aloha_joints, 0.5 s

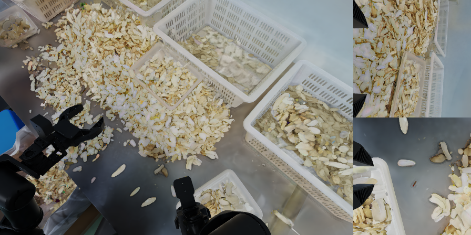R joints 27 -127 -25 -139 -134 42 -26, 294 -203 97, 15 14 -98, 64 -77 -1, 28. L joints 3 7 10 -157 16 77 -3, 471 227 186, 95 -14 -29, -14 -99 2, 94. Camera 312 -155 815, 36 15 -92, 38 -93 0
[0.047, 0.126, 0.170, -2.742, 0.272, 1.343, -0.058, 1.00, 0.474, -2.212, -0.432, -2.430, -2.344, 0.738, -0.448, 0.30]

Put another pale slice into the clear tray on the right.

[0.047, 0.126, 0.170, -2.742, 0.272, 1.343, -0.058, 1.00, 0.562, -2.334, -0.490, -2.375, -2.405, 0.655, -0.462, 0.31]
